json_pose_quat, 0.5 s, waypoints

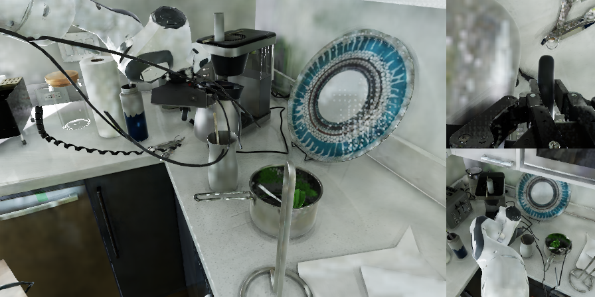R 708 108 173, 39 38 -84, -61 79 7, 22. Camera 142 -562 545, 63 57 -52, 66 -75 -2
{"arm": {"position": [0.708, 0.108, 0.173], "rotation": [0.256, -0.302, 0.909, 0.126], "gripper": 0.022}}

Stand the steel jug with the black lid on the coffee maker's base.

{"arm": {"position": [0.735, 0.169, 0.155], "rotation": [0.340, -0.284, 0.889, 0.113], "gripper": 0.000}}
